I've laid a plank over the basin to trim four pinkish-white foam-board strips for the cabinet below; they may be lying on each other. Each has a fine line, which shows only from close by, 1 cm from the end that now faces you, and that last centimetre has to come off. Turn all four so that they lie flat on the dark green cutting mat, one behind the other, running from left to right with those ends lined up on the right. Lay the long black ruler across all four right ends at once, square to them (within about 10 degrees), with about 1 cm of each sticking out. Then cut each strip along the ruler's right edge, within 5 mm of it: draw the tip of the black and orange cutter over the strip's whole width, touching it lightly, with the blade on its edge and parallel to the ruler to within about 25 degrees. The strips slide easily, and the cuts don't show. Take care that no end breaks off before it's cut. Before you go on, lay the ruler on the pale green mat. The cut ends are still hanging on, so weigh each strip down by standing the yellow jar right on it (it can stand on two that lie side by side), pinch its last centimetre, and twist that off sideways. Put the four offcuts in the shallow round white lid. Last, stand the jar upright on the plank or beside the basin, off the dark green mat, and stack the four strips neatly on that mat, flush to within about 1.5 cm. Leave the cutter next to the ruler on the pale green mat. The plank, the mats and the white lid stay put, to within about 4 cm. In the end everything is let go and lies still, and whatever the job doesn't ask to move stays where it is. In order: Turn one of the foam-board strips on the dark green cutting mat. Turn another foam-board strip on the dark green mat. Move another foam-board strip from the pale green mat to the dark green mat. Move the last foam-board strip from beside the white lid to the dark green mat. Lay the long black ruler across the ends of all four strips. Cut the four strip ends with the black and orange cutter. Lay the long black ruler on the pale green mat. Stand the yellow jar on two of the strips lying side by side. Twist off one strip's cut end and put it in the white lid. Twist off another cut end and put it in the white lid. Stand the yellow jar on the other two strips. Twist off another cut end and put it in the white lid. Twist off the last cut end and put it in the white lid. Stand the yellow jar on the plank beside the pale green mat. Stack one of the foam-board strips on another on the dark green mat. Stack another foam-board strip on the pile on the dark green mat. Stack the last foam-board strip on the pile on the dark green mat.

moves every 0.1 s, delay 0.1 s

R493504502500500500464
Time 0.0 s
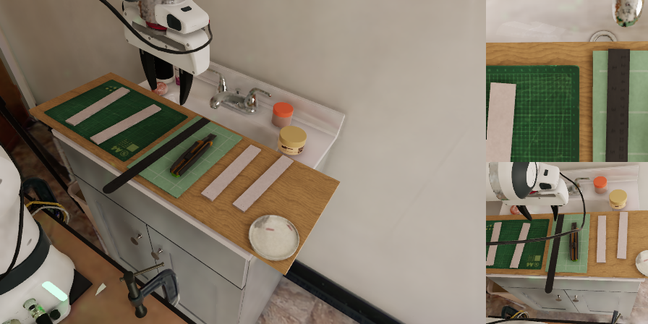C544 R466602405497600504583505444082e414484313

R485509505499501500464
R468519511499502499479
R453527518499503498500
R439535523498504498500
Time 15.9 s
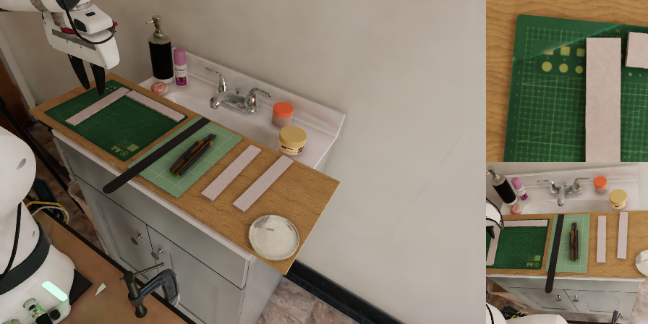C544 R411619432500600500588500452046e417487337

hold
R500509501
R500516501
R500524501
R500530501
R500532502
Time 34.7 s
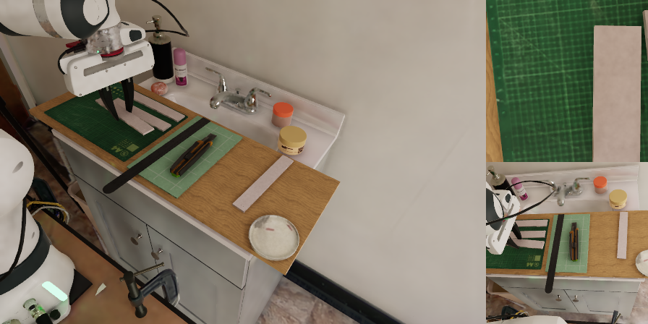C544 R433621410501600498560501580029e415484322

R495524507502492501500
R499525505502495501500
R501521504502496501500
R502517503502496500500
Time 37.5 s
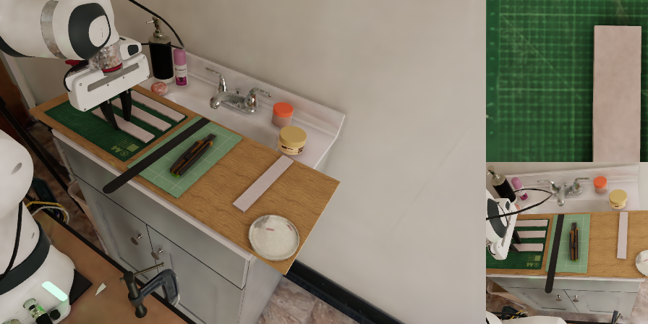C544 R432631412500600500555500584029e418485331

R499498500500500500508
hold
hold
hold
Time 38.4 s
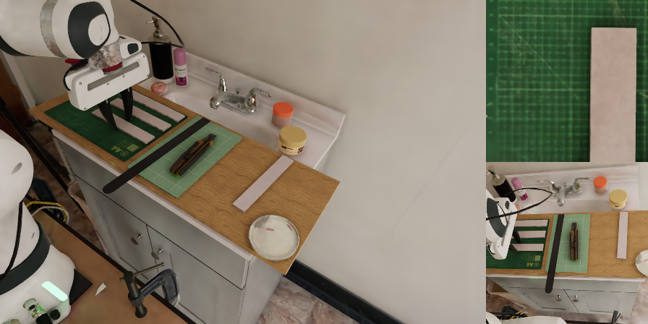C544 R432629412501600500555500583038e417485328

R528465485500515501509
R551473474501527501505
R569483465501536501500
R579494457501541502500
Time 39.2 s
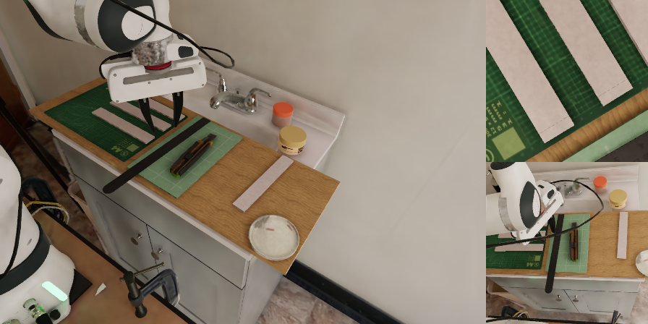C544 R469619395501600501595499532046e417484317

R582504459499543501500
R585505461498543501500
R588508462498542502500
R589511463497541502500
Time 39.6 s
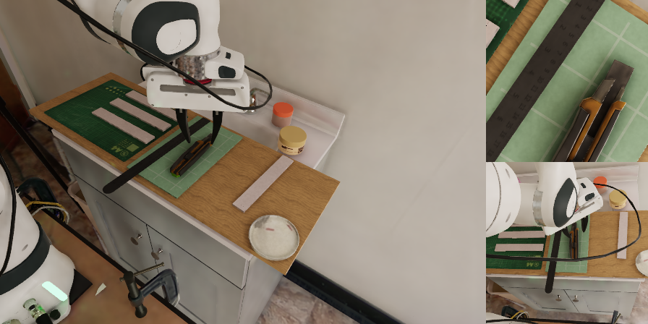C544 R492617382502600503599499486046e421484318

R589514463497541503500
R576516470497534503500
R563516476497528503500
R545516484497519503500
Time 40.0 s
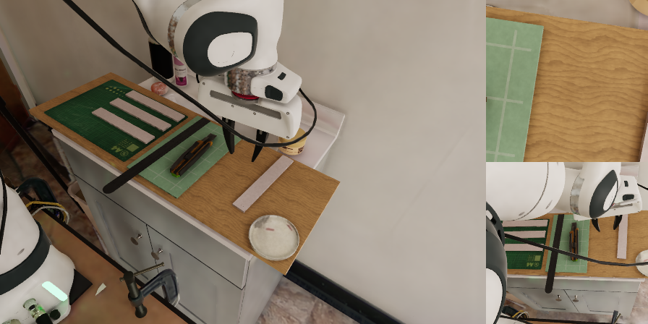C544 R514617372502600502587499451046e429485322

R532514490498514503500
R522512494498509502500
R516511495499506502500
R512511496499504502500
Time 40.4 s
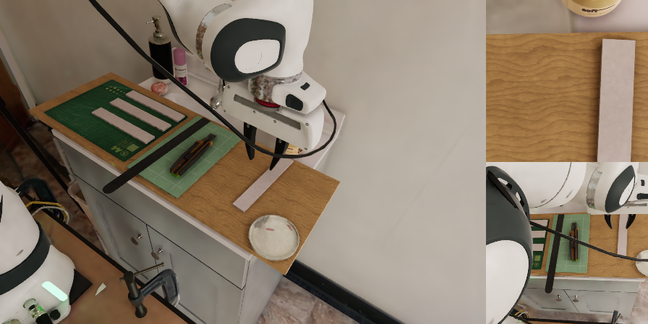C544 R520618370502600501581499441046e434486325

R510511495499503502500
R509511496499502503500
R509511496499501503500
R509512496499501503500
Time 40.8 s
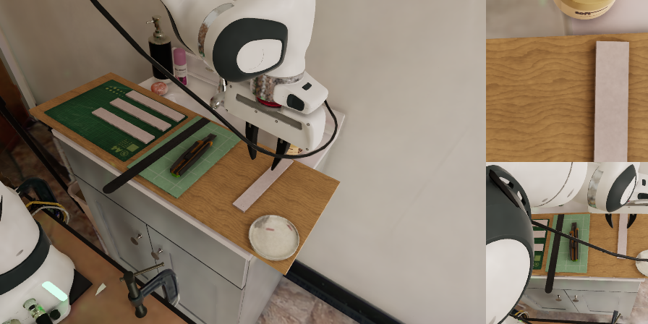C544 R521617370502600501580499440046e435487325

R509512496
R507512497
R505509499
R503505501
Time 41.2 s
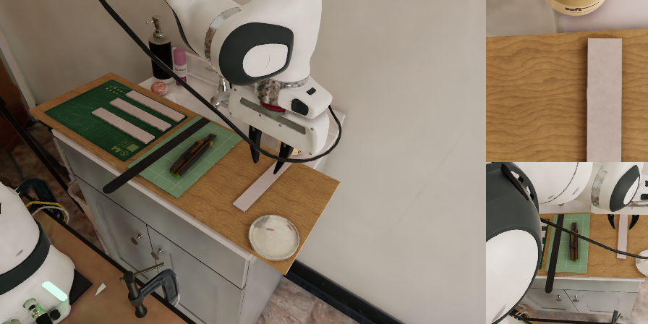C544 R523620369500600499579500439046e437487326

hold
R499498501
R498496500
R497497499
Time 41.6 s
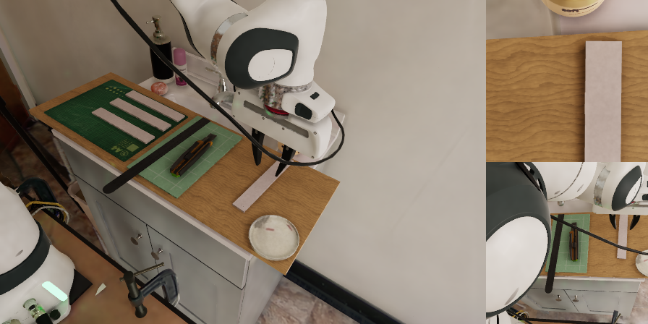C544 R524621370499600500580500439046e439488328

R497497499
R497497499
R497497499
R497497499
R497497499
R497497499
R497498499
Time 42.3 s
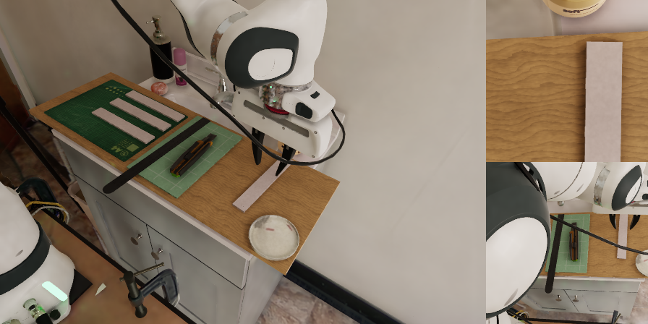C544 R524621370499600500580500440046e439488328

R497499499
R497500499
R498501499
hold
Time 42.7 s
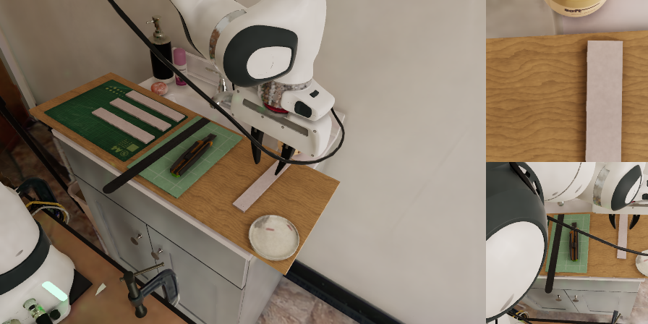C544 R523620369499600500580501440046e438488327

hold
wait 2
R501508500
R501516500
R502522500
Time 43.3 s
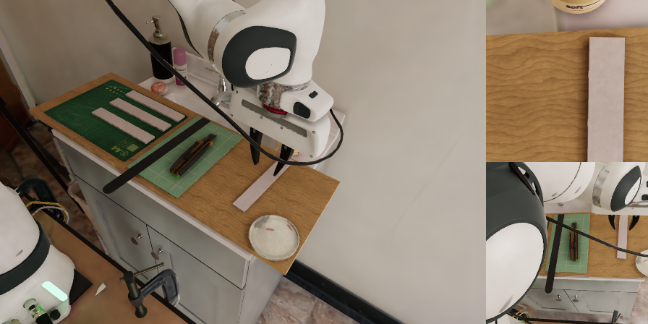C544 R522621369499600500580501440046e438488327

R503528500
R505529501
R507528501
R508524502
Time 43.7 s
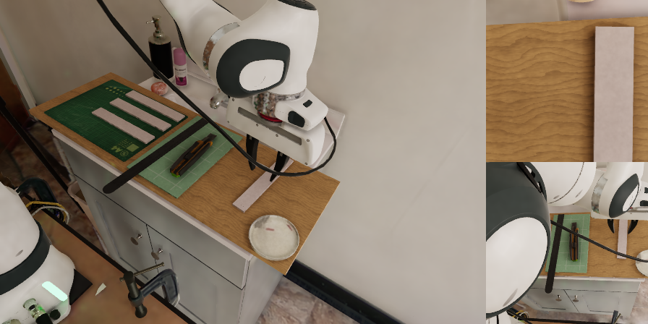C544 R521625369499600500580501440046e439488328

R508521502
R508518502
R508516503
R508513503
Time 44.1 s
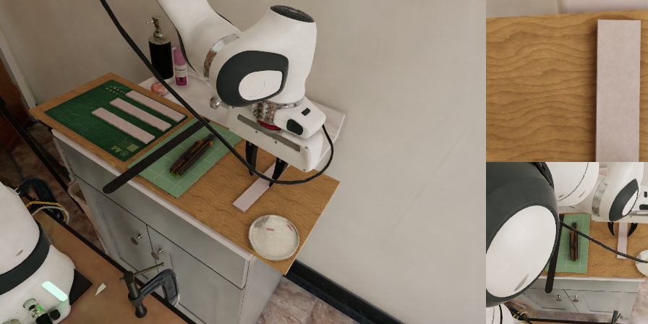C544 R521629368499600500580501440046e442489330

R507512503
R507510503
R507510503
R507510503
R507510503
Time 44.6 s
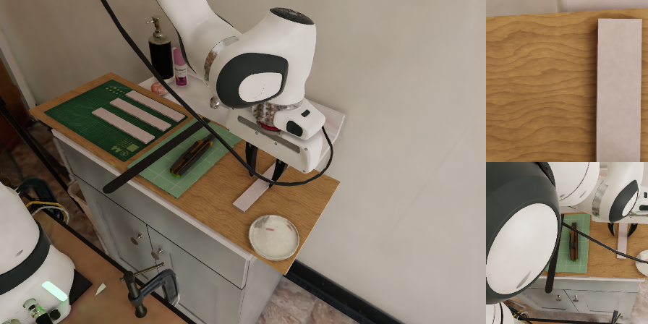C544 R521629368499600500580501439046e443490330

R507509502
R506507502
R505504502
R504501502
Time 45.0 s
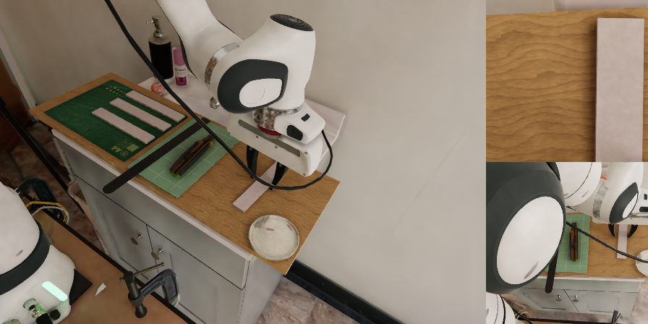C544 R522632369500600500580500440046e444490331

R502499501
hold
hold
hold
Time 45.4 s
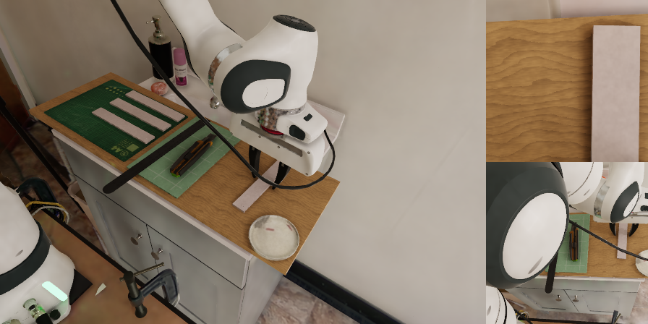C544 R523632369500600500580500440046e445491332

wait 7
R499499500500500500476
R499499500500500500476
R499499500500500500488
R499499500500500500494
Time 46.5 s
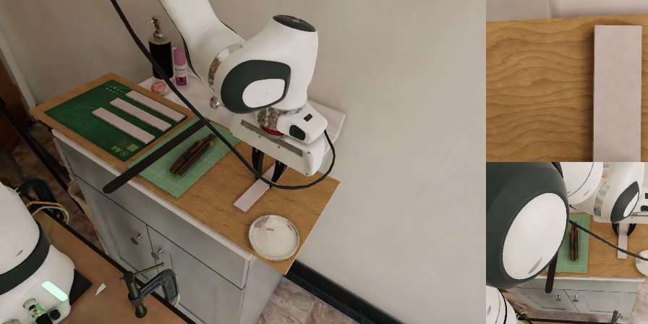C544 R523632369500600500580500440029e445491332

R499499500500500500494
R499499500500500500494
R499499500500500500504
hold
R499491500
R499482500
R488468504500495500500
R477457508500489499500
R454463515500478499500
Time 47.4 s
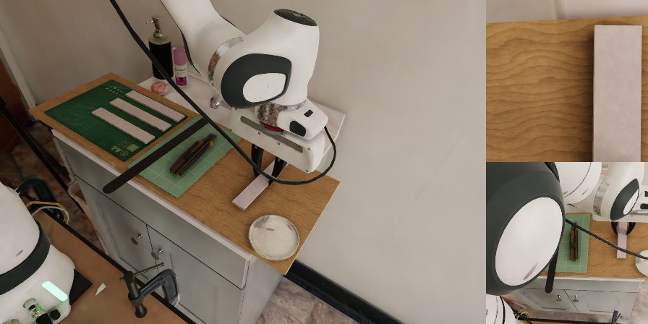C544 R521627370498600500582502442029e441489330

R432474519500469498500
R416487521499463498500
R409495521499460497500
R410497521499458497500
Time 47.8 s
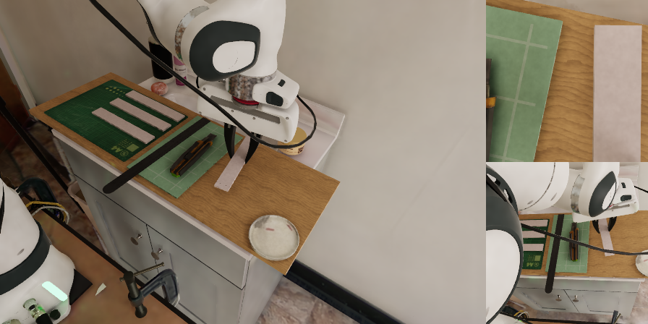C544 R501622378496600500596504472029e429485324

R414496521501458496500
R417496521501458495500
R418495522502458495500
R418495523503458496500
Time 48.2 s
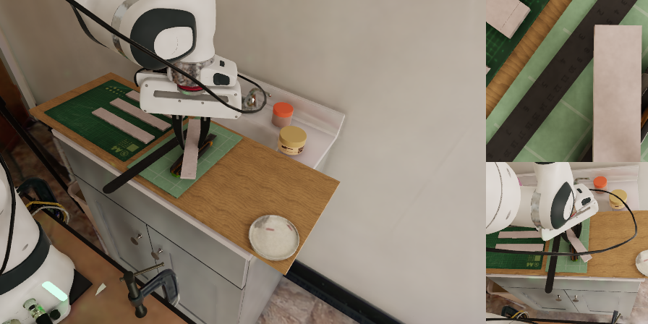C544 R474622386496600498599504514029e418484317

R418495525503458496500
R418496526504459497500
R417496527504460498500
R421497526504462499500
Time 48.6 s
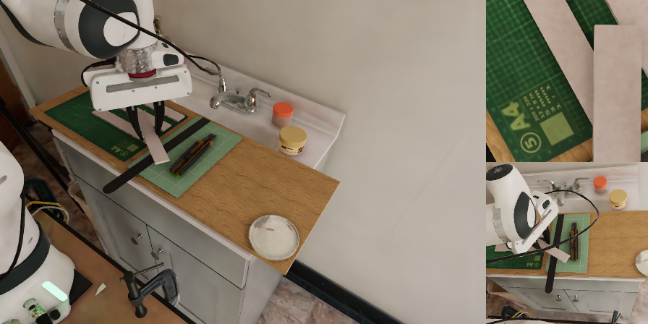C544 R449621393499600497584502555029e413484312

R426497525504464500500
R440502521504471500500
R453507518504477500500
R471514512503485500500
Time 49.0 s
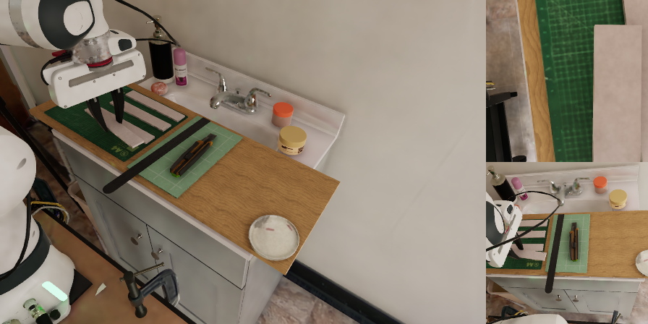C544 R429621399501600498561501579029e412484311

R482521508502491501500
R491524506502495501500
R494524506501497501500
R495521506
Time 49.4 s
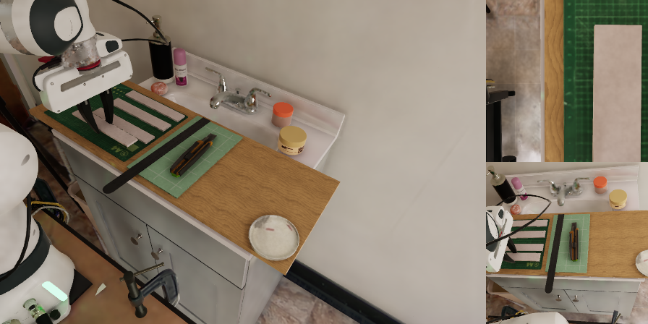C544 R425625400500600499556501583029e412484314

R497517505
R498513506
R499511506
R499508506
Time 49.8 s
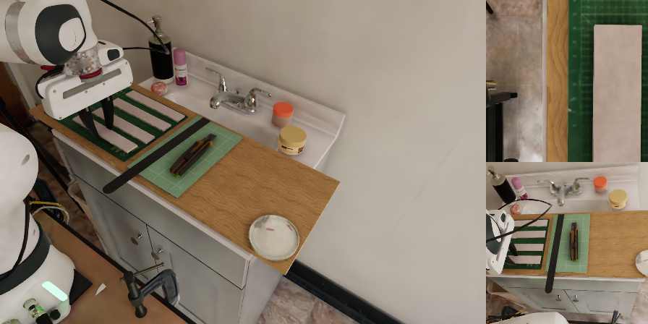C544 R424629400499600498556502583029e413484318

R500507506
R500505506
R500505506
R500505506
R500505506
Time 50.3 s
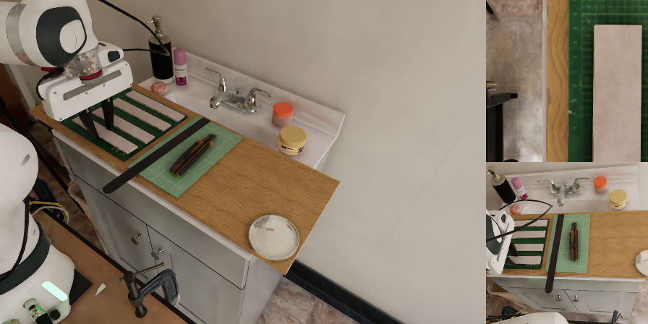C544 R424629400499600499555501583029e414484319

R500505504
R500504503
R500502502
hold
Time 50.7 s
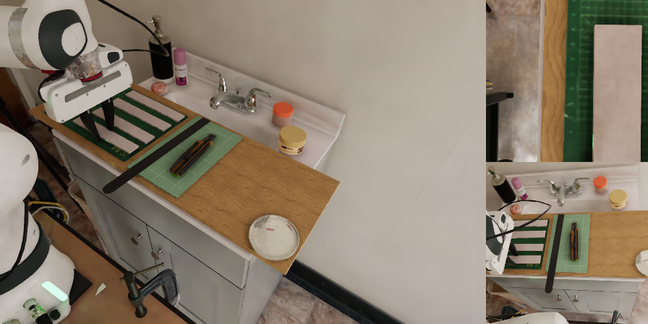C544 R424631401500600499554500584029e414484320

R501498501
R501498502
R501498501
R500498501
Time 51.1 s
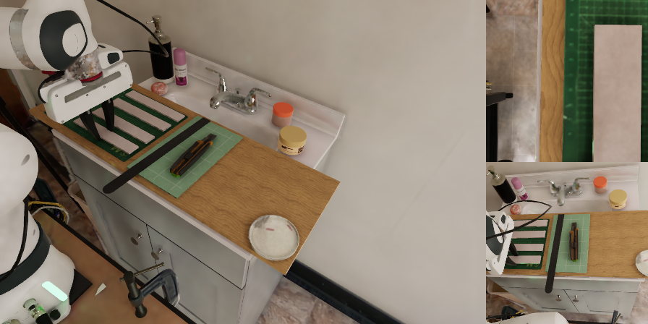C544 R424631401500600500554500584029e414484321

hold
hold
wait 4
R499499499500500500514
R499499499500500500509
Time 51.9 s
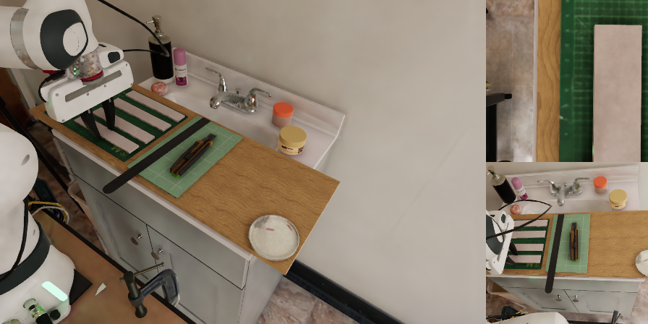C544 R424630402500600500555500584034e414484321

hold
hold
hold
hold
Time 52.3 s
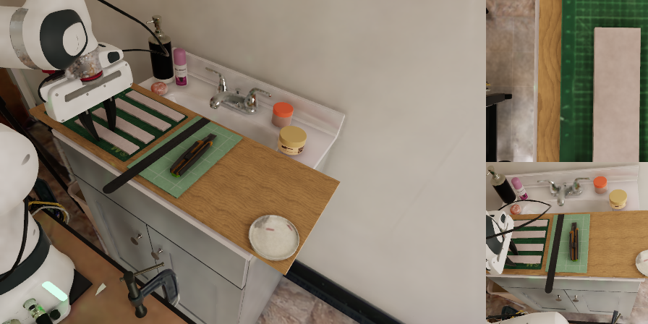C544 R424631401500600500555500584039e414484320

hold
R500491499
R500482499
R507469499500508500500
R514459499501515500500
R524465497502526500500
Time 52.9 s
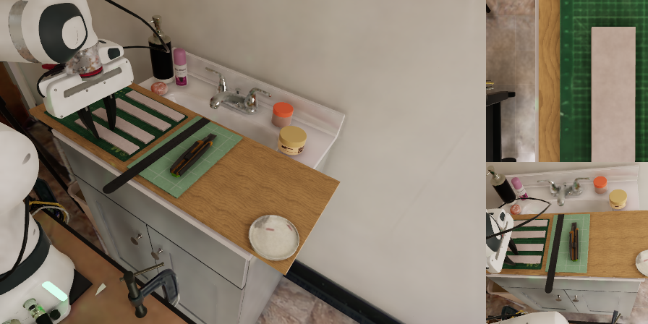C544 R426626401501600498559501581039e414484317

R531476496503534501500
R536488494503540501500
R539497493502542502500
R539500494501543502500
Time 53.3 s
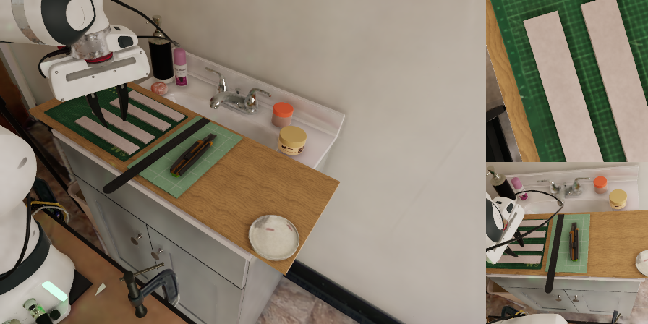C544 R436620400502600500584498554039e412484311

R539500495501543502500
R538500498501543502500
R538501499501543503500
R538503500501543503500
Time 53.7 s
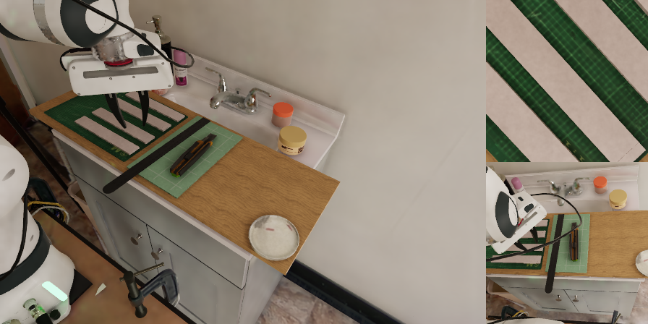C544 R447619398503600500598497518038e411484312

R538505501500544503500
R537506502500543504500
R537507502500542504500
R531507503500534504500
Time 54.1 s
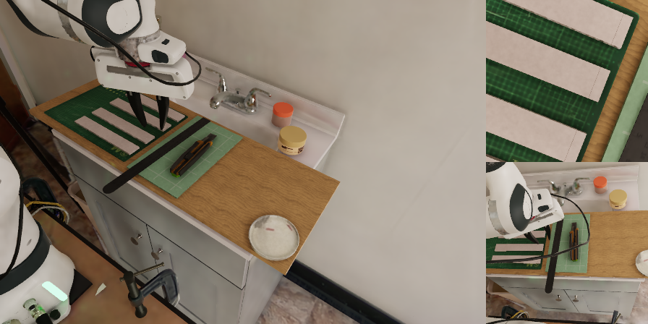C544 R460618396503600500595497469038e413484315

R525507504501528503500
R516507505501519503500
R511506505501514503500
R507506505501509503500
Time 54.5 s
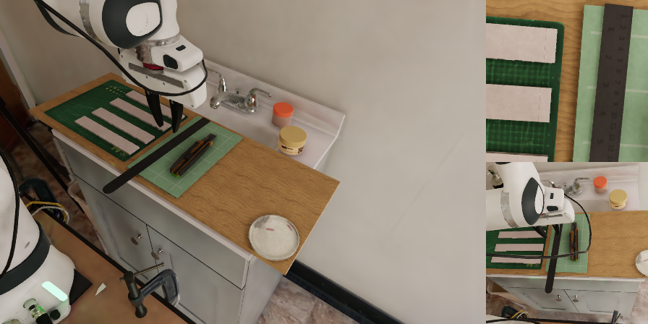C544 R466618396503600500585498448038e415484318

R505505505501507503500
R503505505500505503500
R502505505500503503500
R502506505500502503500
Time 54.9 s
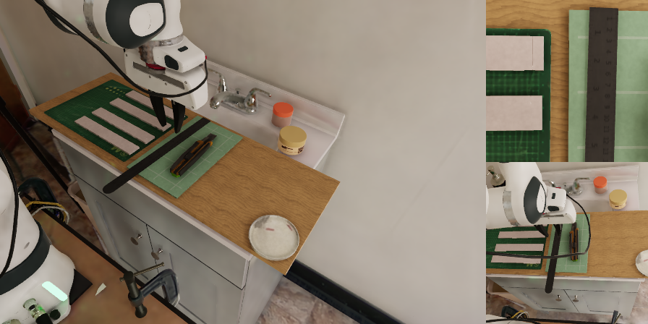C544 R467618396503600500583498444038e416484319

R502506505501502503500
R501506504501501503500
R500504504
R500502503
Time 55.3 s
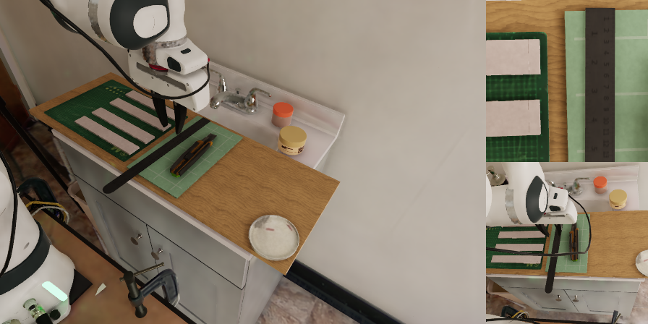C544 R468620397500600499581499442038e417484320

R499500502
hold
hold
hold
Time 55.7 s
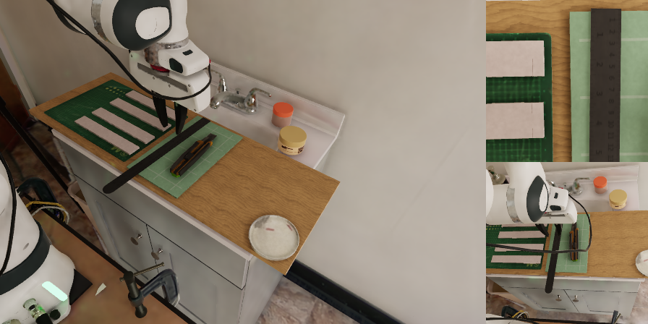C544 R467620397499600499582500443038e418484321

hold
hold
hold
hold
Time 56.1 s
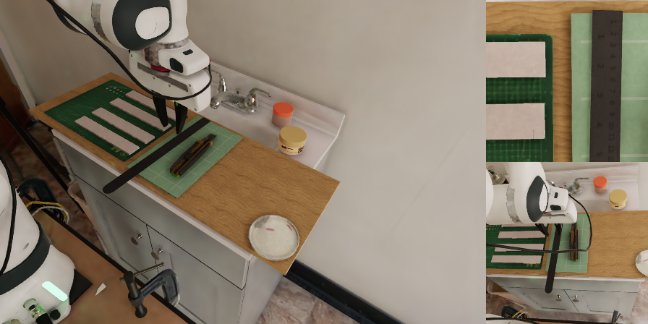C544 R467620398499600500582500443038e418484321

hold
R500499498
R500507498
R500515498
R499515498
R499519498
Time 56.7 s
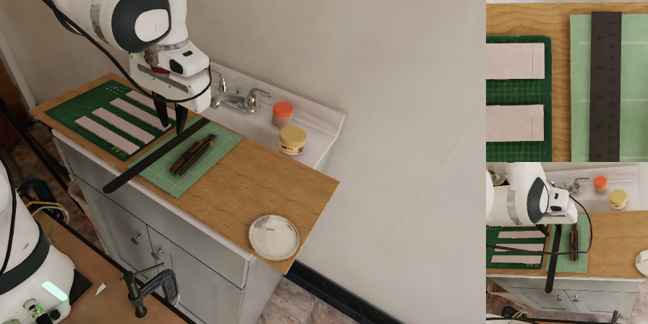C544 R468621397500600501582500443038e418484322

R500521500
R500522501
R501521501
R501520501
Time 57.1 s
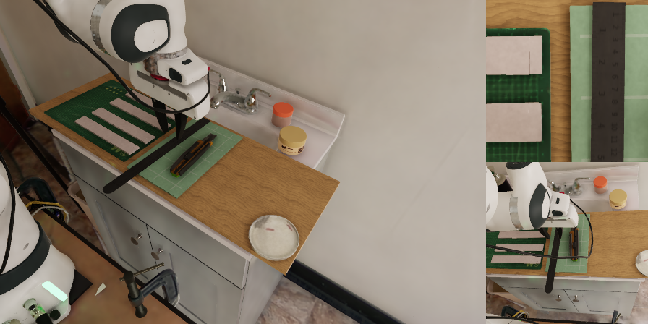C544 R467625397500600502582501443038e420484324

R501518501
R501516501
R501515501
R501514501
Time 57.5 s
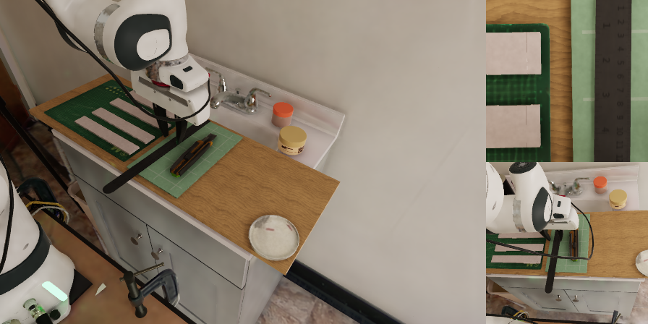C544 R467628397499600502582502443038e422485326

R501513500
R502511500
R502510500
R502508500
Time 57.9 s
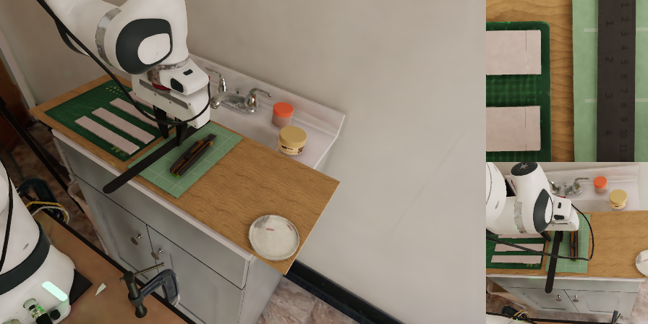C544 R467629397499600502582502443038e423485327

R502508500
R502507500
R502507500
R502507500
R501505501
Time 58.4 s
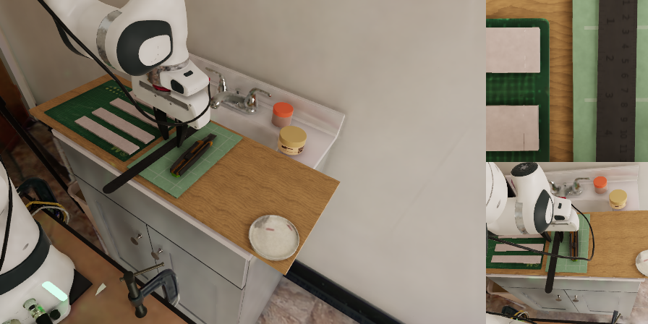C544 R467631397499600501583501444038e423485328

R501503502
R501501502
R501501502
R501501502
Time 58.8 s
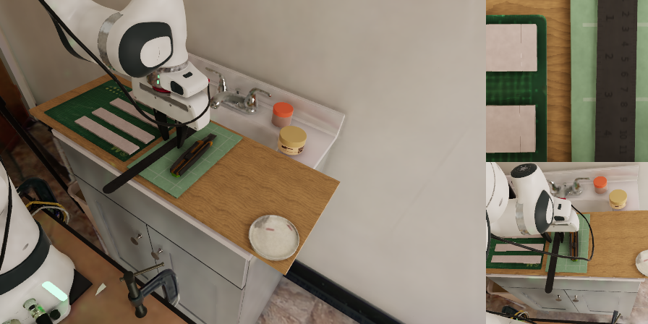C544 R467631397500600500582500443038e424485329

R501501502
R501501502
R501501502
R501501502
R501501502
R501501502
R501501502
R501500502
R501500502
R501500502500500500477
R501500502500500500477
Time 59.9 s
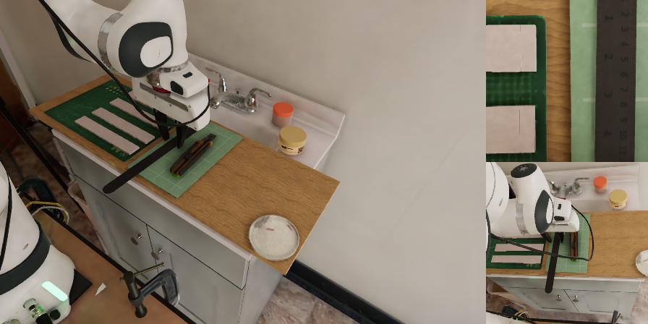C544 R467631397500600500582500443033e424485329

R499497501499500500489
R499497500500501500490
R499497500500501500490
R499497500500501500491
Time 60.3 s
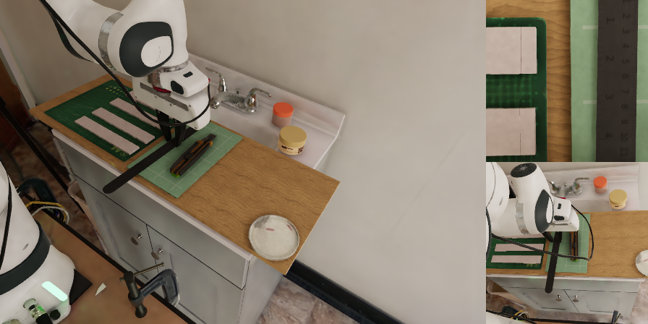C544 R468631397500600500582500443026e424485329

R499497500
R499497500
R499488500
R499479501
R484475510500499500490
R469472517
R458475521500498500490
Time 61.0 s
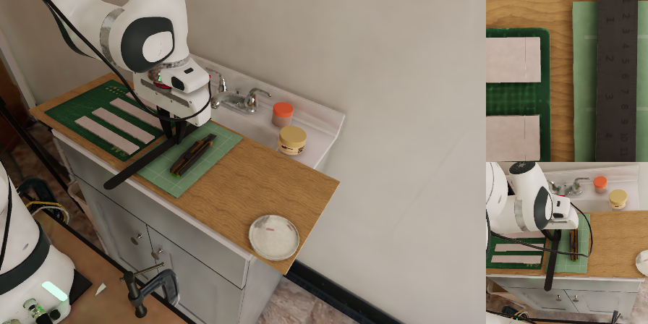C544 R466629400501600500582499443026e423485329

R452479522
R459486516
R467492511
R479498504
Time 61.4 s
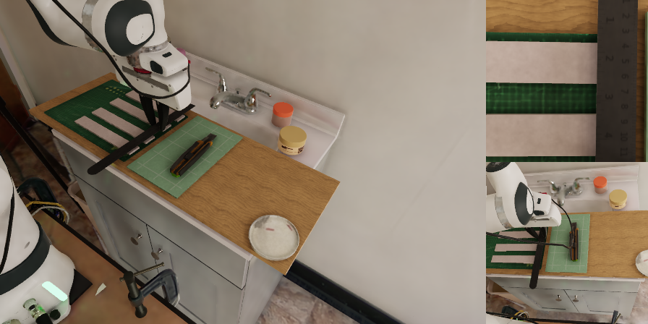C544 R455627407502600500584498445026e421485329

R487502500
R492504498
R494506498
R494506499
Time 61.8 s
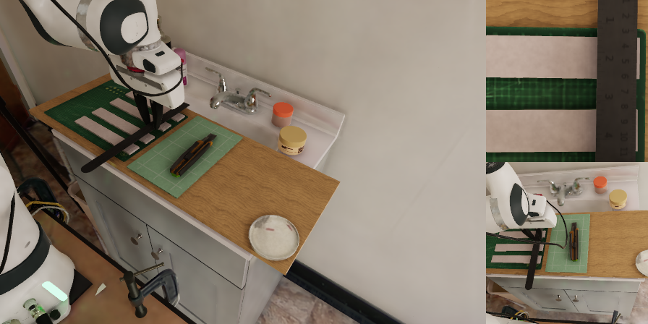C544 R453628408501600499583498445026e420485329

R495506499
R496503499
R496501499
R497499499
